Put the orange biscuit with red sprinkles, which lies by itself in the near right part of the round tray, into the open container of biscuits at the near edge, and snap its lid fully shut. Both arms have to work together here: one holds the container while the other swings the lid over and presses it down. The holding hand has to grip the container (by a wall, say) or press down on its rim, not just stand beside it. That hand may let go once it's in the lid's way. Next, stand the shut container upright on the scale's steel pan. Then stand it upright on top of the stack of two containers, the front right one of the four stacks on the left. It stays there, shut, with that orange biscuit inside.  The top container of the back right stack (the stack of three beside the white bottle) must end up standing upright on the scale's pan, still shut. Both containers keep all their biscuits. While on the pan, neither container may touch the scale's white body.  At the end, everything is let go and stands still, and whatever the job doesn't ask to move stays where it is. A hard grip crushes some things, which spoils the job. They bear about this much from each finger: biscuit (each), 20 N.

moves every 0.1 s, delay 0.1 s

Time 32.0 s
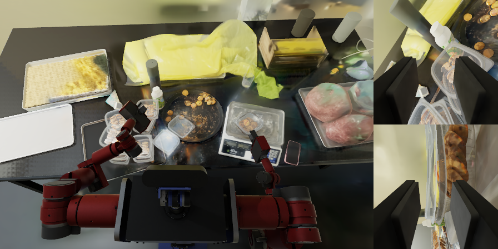C562 R586791393476514596502599486026e594781258 L434758414512553584565560453031e377762331

R501501496
hold
hold
hold
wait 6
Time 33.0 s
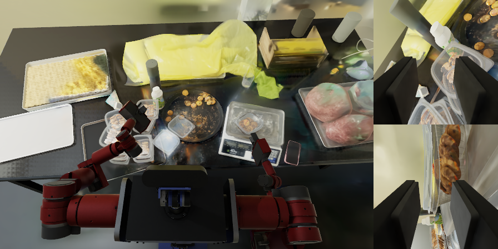C562 R587792390476514596503599486026e596780255 L434758414512553584565560453031e377762331

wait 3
R499502505
R497503511
R496503513
R497502513
R498501508501500500474
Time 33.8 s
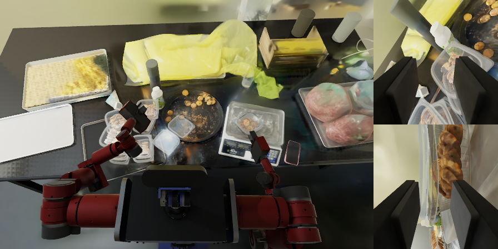C562 R586793395476514596503599486026e595781258 L434758414512553584565560453031e377762331

R499500503501500500474
R500501500500500500489
R500501499500500500495
R500501499500500500495
